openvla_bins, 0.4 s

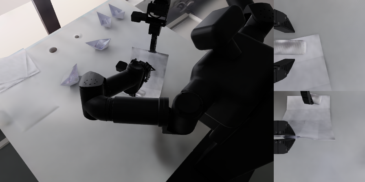R 90 -236 1173, -3 60 80, 26 -77 58, 9. L -4 -2 1189, -5 51 86, 47 -75 47, 69. Camera 1041, 0 -53 -85

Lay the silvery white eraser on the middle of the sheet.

128 128 128 128 128 128 0 129 129 132 128 128 128 166
